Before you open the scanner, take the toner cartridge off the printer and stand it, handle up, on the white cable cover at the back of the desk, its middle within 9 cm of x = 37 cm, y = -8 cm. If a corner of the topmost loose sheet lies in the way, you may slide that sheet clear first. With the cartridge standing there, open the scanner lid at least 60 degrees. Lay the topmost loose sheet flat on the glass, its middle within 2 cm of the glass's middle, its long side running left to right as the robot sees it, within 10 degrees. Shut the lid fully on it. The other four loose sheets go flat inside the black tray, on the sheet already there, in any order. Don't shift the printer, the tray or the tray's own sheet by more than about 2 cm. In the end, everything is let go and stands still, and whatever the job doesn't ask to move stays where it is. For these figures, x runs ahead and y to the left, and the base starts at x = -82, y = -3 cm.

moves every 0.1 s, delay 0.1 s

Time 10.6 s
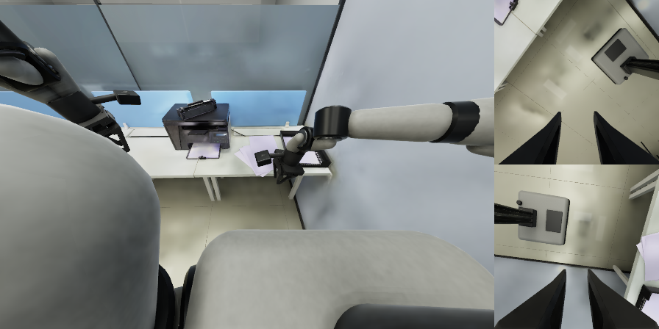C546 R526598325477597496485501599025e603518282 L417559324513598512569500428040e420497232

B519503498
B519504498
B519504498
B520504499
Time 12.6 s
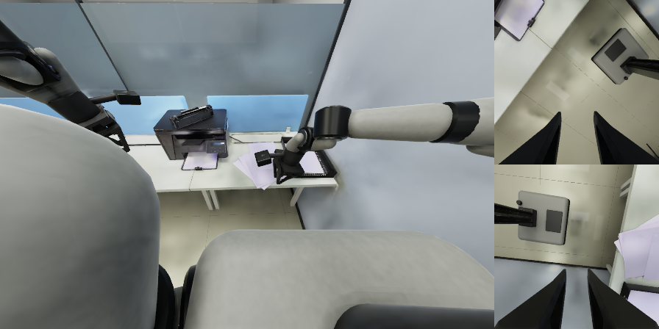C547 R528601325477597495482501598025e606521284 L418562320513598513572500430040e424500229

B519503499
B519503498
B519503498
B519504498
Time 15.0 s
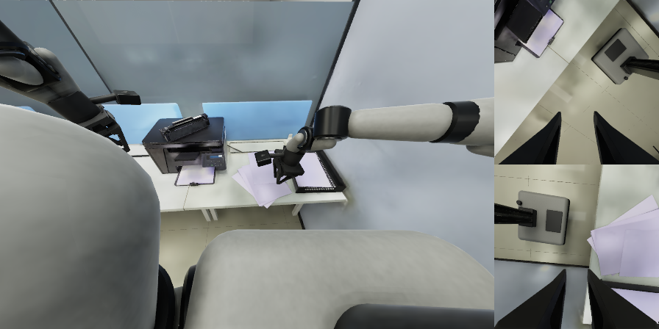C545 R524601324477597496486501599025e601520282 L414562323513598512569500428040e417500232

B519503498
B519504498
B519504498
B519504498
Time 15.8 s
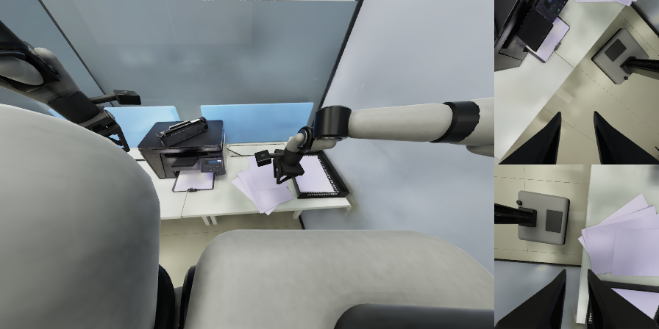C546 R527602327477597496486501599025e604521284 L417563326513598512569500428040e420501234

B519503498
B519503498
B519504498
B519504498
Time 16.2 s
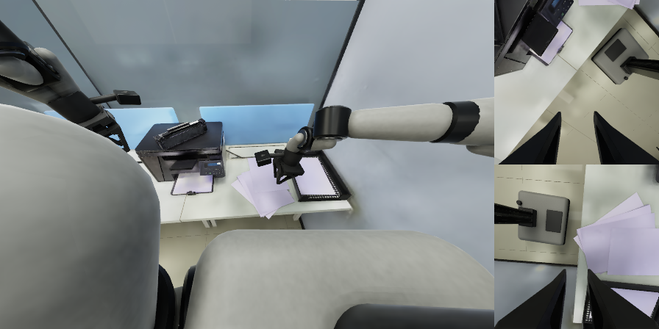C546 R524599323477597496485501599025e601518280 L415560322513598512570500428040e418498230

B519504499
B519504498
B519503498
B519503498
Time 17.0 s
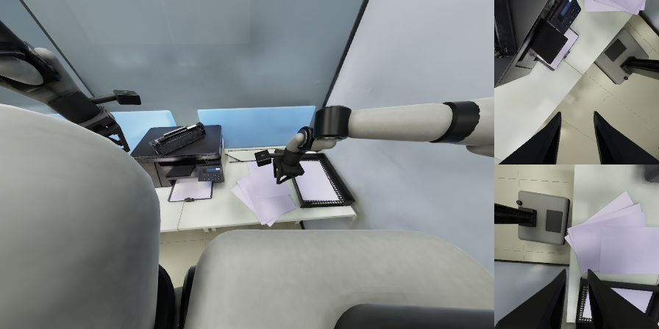C546 R526599321477597496486501599025e602518278 L416560320513598512569500428040e418498229

B519504498
B519504498
B519504498
B519503498
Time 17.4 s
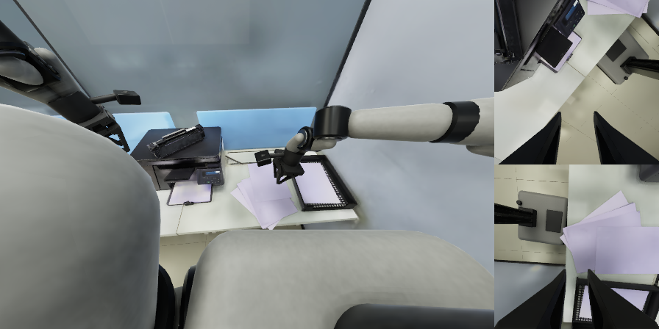C547 R527601322477597496486501599025e604520279 L417562321513598512569500428040e420500229

B519503499
B519503498
B519504498
B519504498
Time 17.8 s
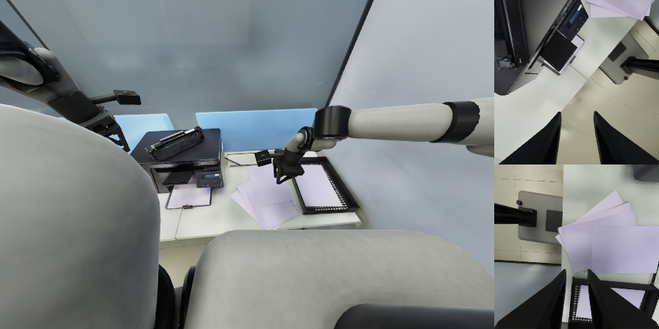C546 R527600327477597496486501599025e603519284 L417561326513598512569500428040e419499235

B519504498
B519504499
B519503499
B519503498
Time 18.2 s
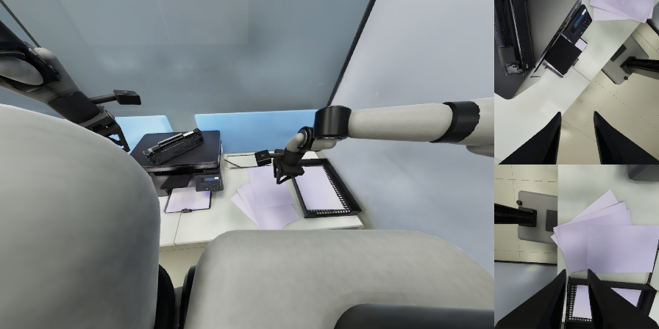C546 R527598324477597496485501599025e605518282 L418559323513598513570500428040e421497231

B519503498
B519504498
B519504498
B519504498
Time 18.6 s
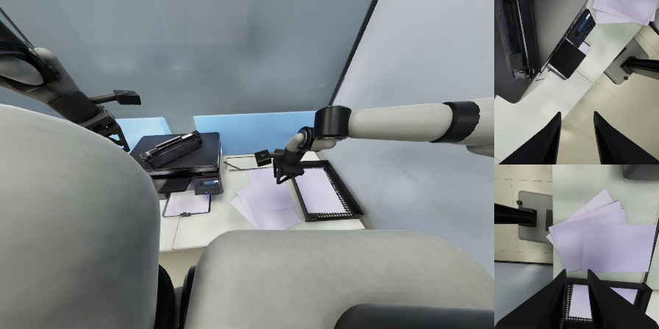C546 R528601324477597496484501599025e606520283 L418562321513598513570500429040e422499230

B519504499
B519504498
B519503498
B519503498
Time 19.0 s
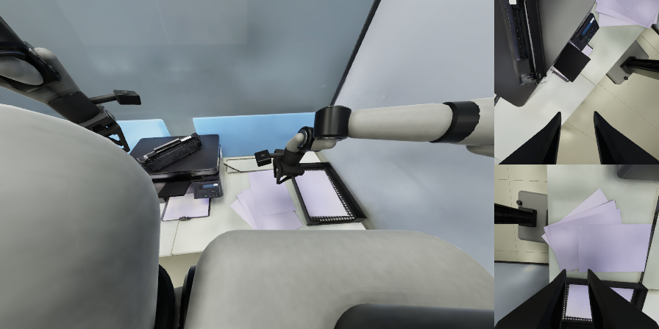C546 R526601330477597496486501599025e603521286 L416562330513598512569500427040e418500238

B519503498
B519504498
B519504499
B519504499
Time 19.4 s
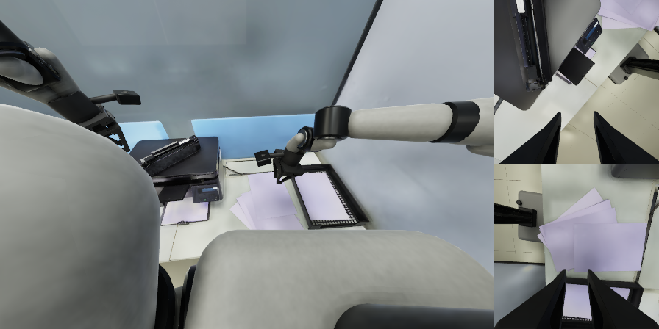C546 R528598327477597496484501599025e605517285 L418559324513598513570500429040e422497233

B519504498
B519503498
B519503498
B519503498
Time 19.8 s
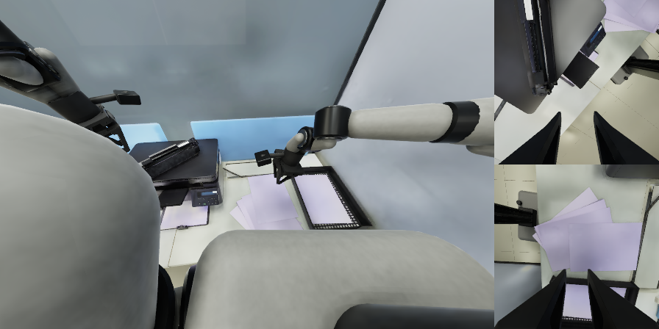C545 R524596331477597496486501599025e601515288 L414557330513598512569500428040e417495238

B519504498
B519504499
B519504499
B519504498
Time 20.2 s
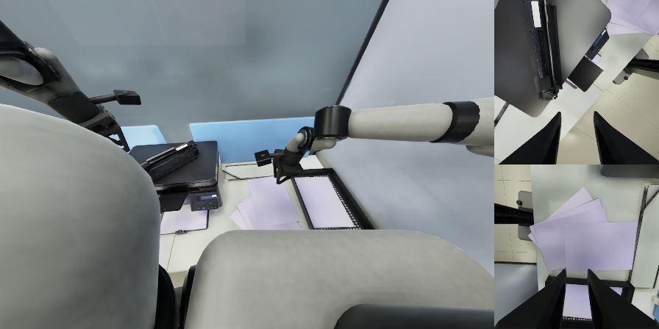C546 R525598325477597496486501599025e602518283 L415560324513598512569500428040e418497233

B519503498
B519503498
B519503498
B519504499
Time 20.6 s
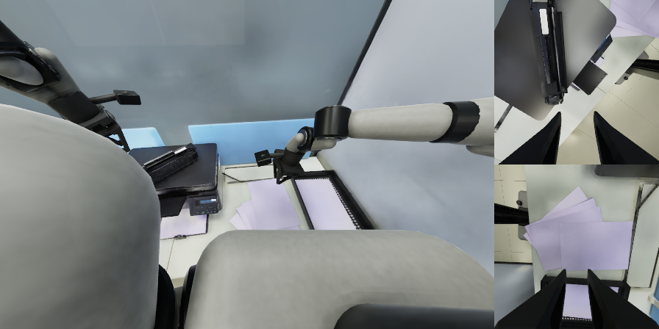C546 R527598327477597496485501599025e604518285 L417560325513598513570500428040e420497234

B519504498
B519504498
B519504498
B519503498
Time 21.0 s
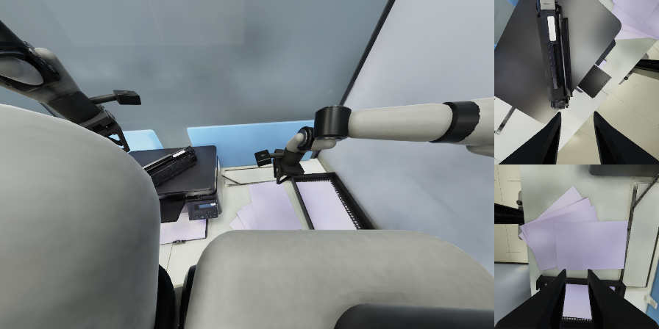C548 R528602323477597496487501599025e604521279 L418563323513598512569500427040e420501231

B519503499
B519503499
B519503498
B519504498
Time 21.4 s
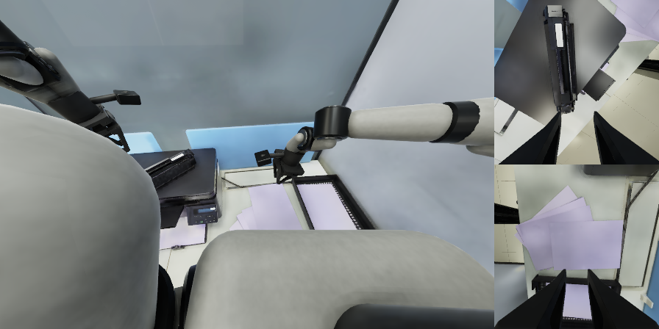C546 R526600322477597496486501599025e603519279 L416561321513598512569500428040e419499229

B514503499
B509502499
B505502500
hold
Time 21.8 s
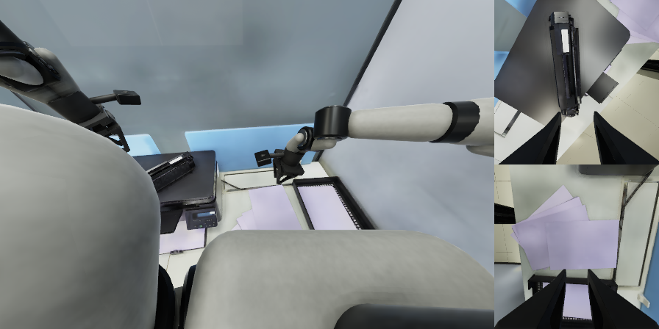C546 R527599323477597496485501599025e604518280 L418560322513598512570500428040e421498230

hold
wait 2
L500513505502499499500
L500527511503498497500
L501523508502498497500
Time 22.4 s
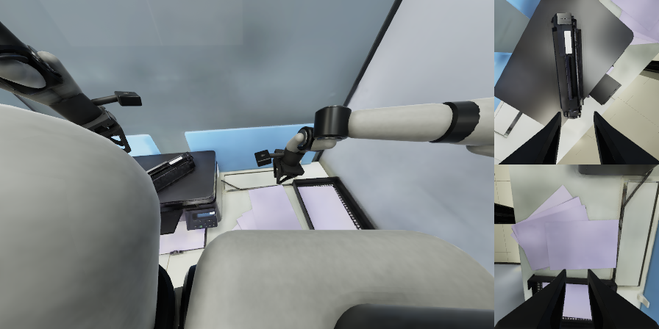C546 R530603321477597496486501599025e607522279 L420567322513598515570501428040e422502229

L500522507502498497500
L499521509503498497500
L498524508502498497500
L500515504
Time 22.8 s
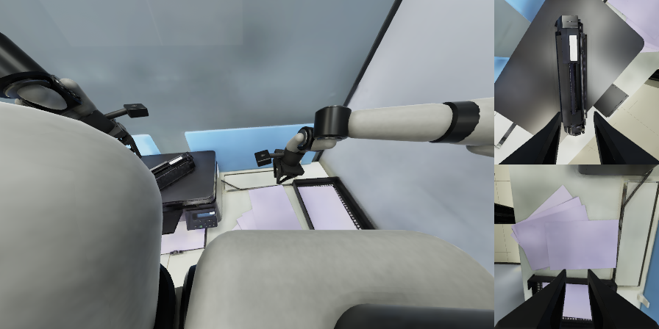C546 R530603321477597496486501599025e607522279 L420576325517597519571501430040e421504232

L500512504501499499500
L499511505502499499500
L500514504501499498500
L500512503
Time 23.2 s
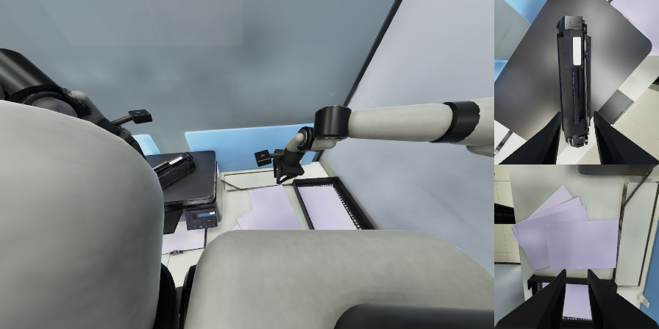C546 R530603321477597496486501599025e607522279 L420580327518596521572501430040e420505234

L500509503501499499500
L500509502
L499509502501498498500
L499509503
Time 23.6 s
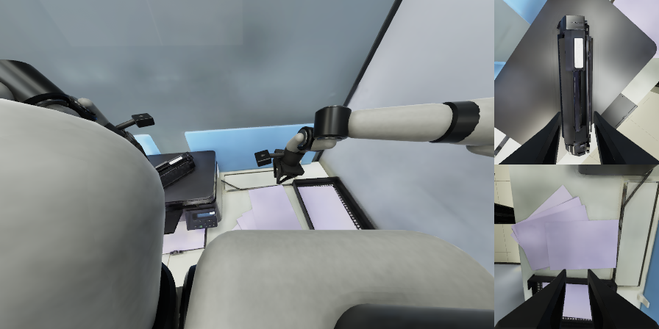C546 R530603321477597496486501599025e607522279 L420584328519596522572501431040e420506235

L499507502
L500505501
L500503500
L500502500
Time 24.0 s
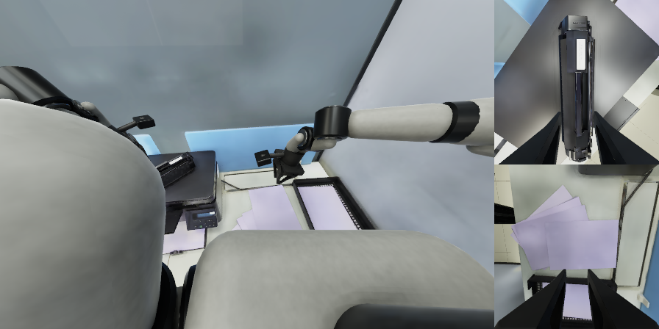C546 R530603321477597496486501599025e607522279 L420585329520595523573501431040e420507236

hold
hold
hold
hold
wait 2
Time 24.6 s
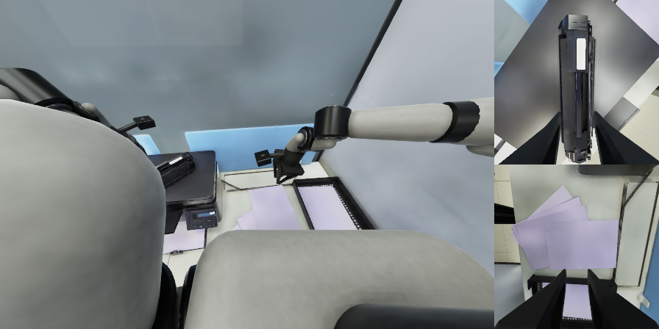C546 R530603321477597496486501599025e607522278 L420586329520595523573501432040e419507237

R511508494 L502510501
R521517487 L504520503
R528522484 L507527503499499499500
R526522483 L506519504
R525521483501501501500 L504513504
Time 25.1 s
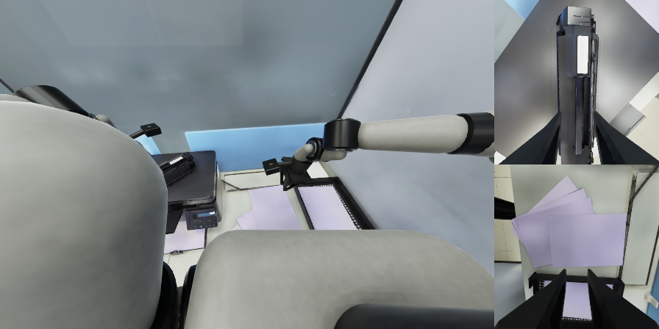C546 R537609317477597496486501599025e610522273 L421593330520595523574500433040e418509240

R526521483 L503509504
R526521483e507493479 L502506502500500499461
R525520484500500501500e505492481 L502502500500501499461
R527519487 L500499500501500500476
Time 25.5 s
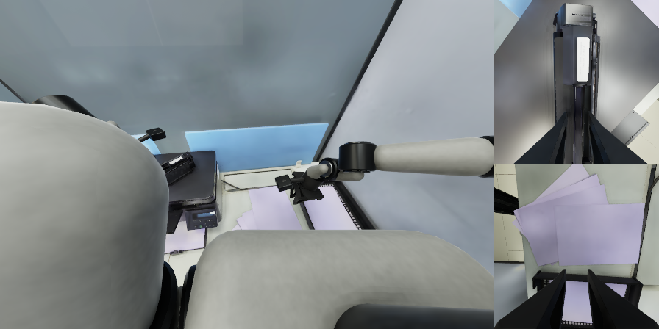C546 R546619308475597494485502599025e614522265 L422597331521595523574500433017e418511242

R530519492 L500489499500500500492
R528521487501501500500 L500481500500500500492
R528523482 L500474500500500500492
R519514490 L509467507502504501492
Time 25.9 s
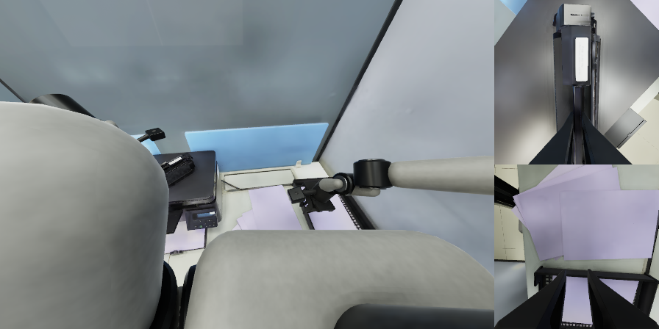C546 R556627304474597496484500599025e616521258 L422596329521595521575498433010e418511241

R508504498 L518464513504508501492
L529473516504513501492
L534484515502515501492
L532490513501513500492
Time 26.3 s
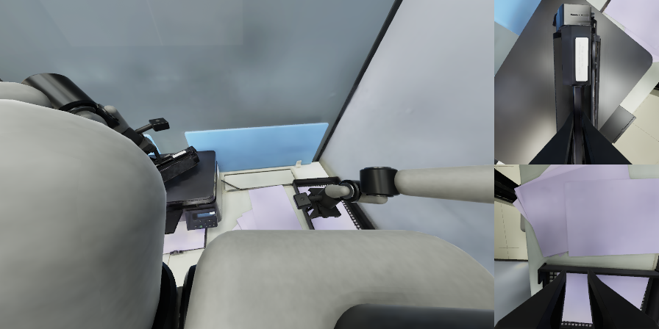C546 R560629301475597496486501599025e617521256 L429589332523595519567498426010e418510241

L532490514502513500492
L532490515503514501492
L531490514503513501492
L534491514502513500492
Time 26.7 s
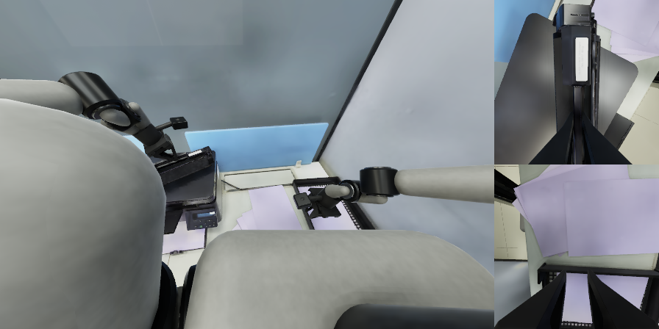C546 R560629302475597496486500599025e617521256 L442589336527595515553498415010e417512247

L535491514502513500492
L535491514502513500492
L536491513502510500492
Re497495502 L536491514502507501492
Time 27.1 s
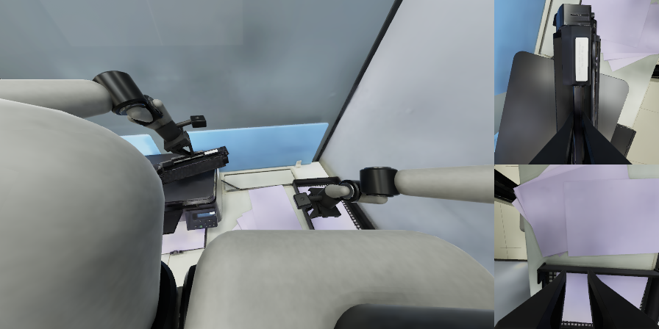C546 R560629302475597496486500599025e617521256 L455589340530595510539498408010e417516254

Re497495502 L536490515502506501492
L537489516503507500492
L537487517503506500492
L535487515503505501492
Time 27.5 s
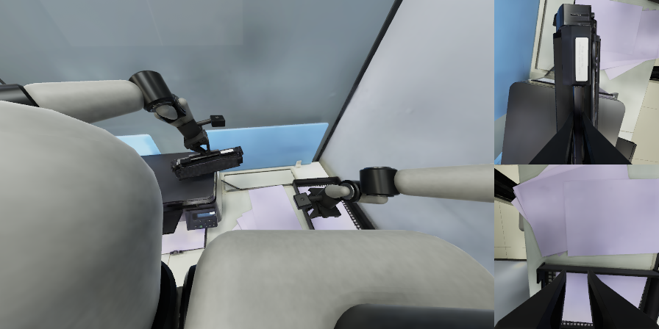C546 R560629302475597497485500599025e616520257 L469590343530595507532497405010e419521264

L535487516503505500492e508513526
L535487516504505500492e510513526
L533490515503505500492
L522493508501504500492
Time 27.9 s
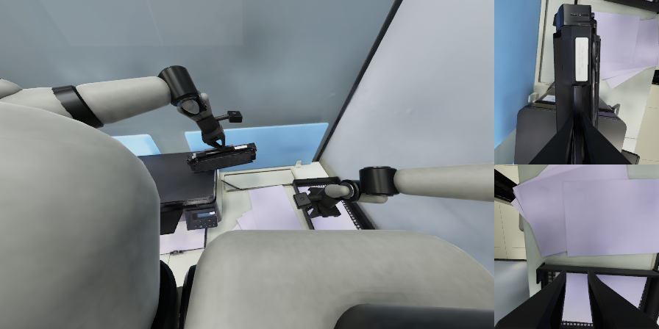C546 R560629302475597497486500599025e616520257 L482588348530595507527498404010e422527274

L517492508502503500492
L514489510503502501492
L515489510503502501492
L515489508503503500492
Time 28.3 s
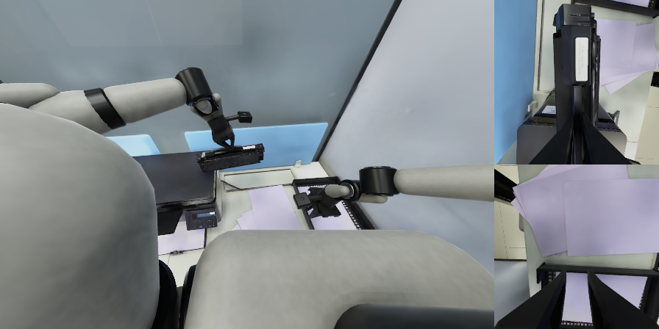C546 R560629302475597497486500599025e616520257 L489589350531595505524497403010e425529280

L512489507502502500492
L508490507
L507490507
L508490506503502501492
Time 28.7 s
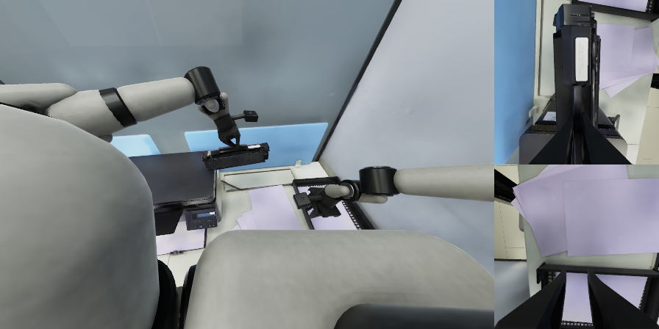C546 R560629302475597497486500599025e616520257 L494589351531595504522497403010e427530283

L508490506503502501492
L507489506
L504489505
L501489505
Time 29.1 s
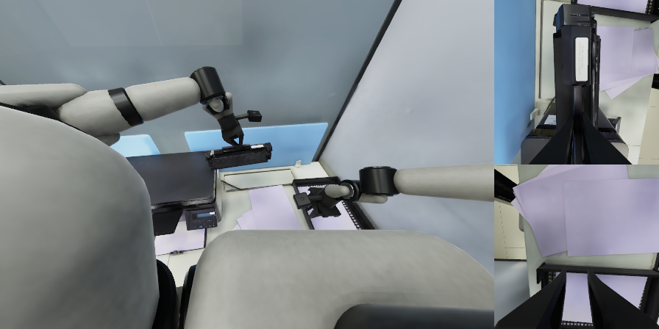C546 R560629302475597497486500599025e616520257 L496589352531595504521498402010e429531284

L500489504
L500490504
L501490504
L500490504
L500491504
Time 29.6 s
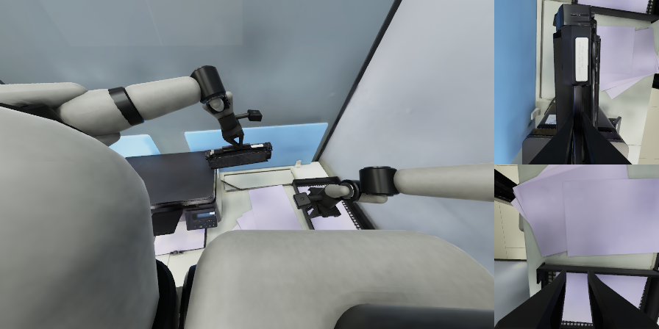C546 R560629302475597497486500599025e616520257 L496588352530595505521498402010e429531284

L500494503
L500496502
L500498501
hold
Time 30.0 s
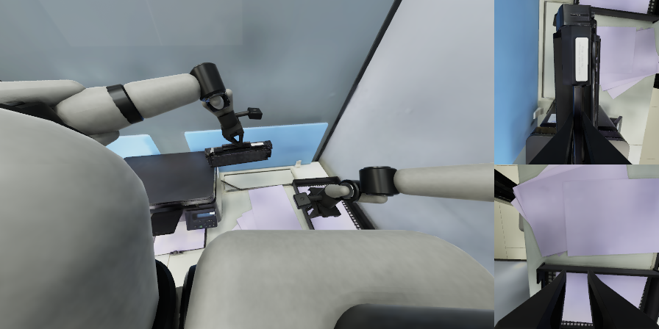C546 R560629302475597497486500599025e616520257 L496587353530595506521499402010e430530285

L500498501
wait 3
L513502507500502500492
L526505515500503500492
L535507517500504499492
L524506506499503499492
L522508507499503500492
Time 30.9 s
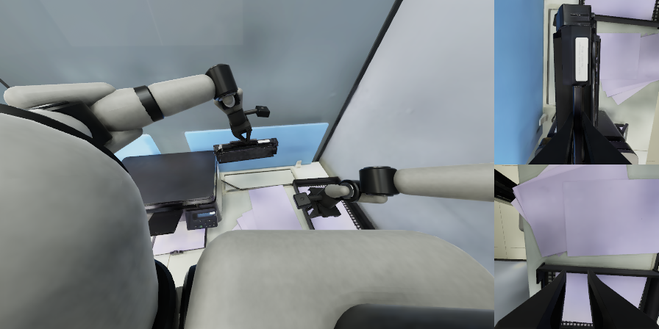C546 R560629302475597497486500599025e616520257 L505588359531595506519500402010e436533291

L524513513499503500492
L531516517500504500492
L523510506499504499492
L518518503499503499492
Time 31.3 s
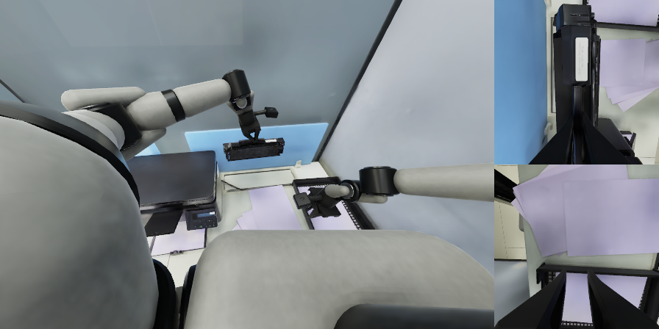C546 R560629302475597497486500599025e616520257 L513592365531595506516501401010e444536297

L514528507
L514538510
L512540506
L510538505
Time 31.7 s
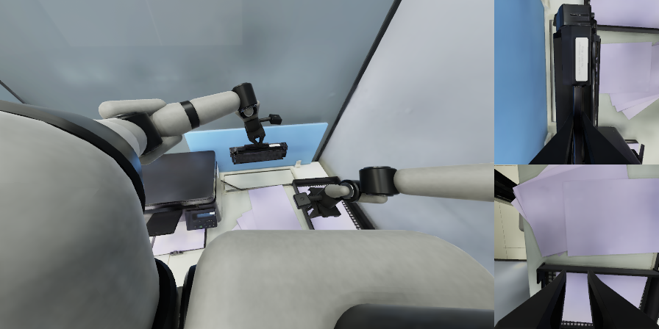C546 R560629302475597497486500599025e616520257 L518602369531595505515500401010e449542301

L507538505
L504526502
L505527501
L507531505
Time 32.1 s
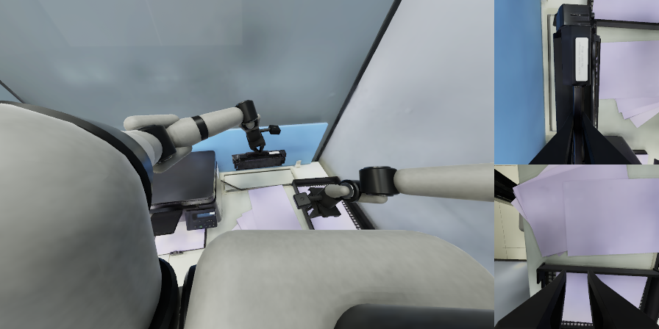C546 R560629302475597497486500599025e616520257 L519614371531595504515499401010e453549302

L508538505
L505526500
L506525501
L509529506
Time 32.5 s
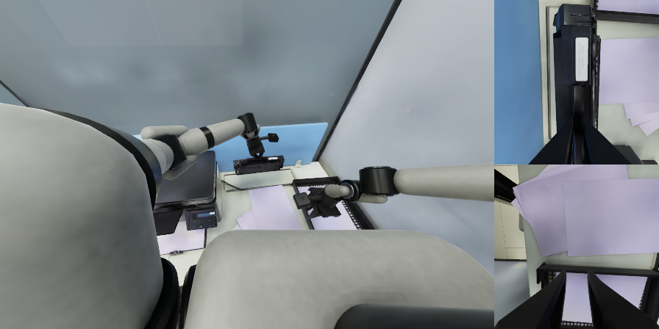C546 R560629302475597497486500599025e616520257 L520625374531595504515499401010e457555303

L510537505
L506526500
L507524501
L510527506
